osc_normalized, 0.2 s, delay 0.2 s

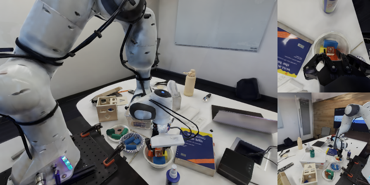R 381 -177 58, 0 0 -100, -78 63 0, 48. Camera -20 -459 646, 62 64 -45, 71 -70 -2

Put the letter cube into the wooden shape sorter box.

[0.002, 0.003, 0.001, 0.000, 0.000, 0.000, -0.10]
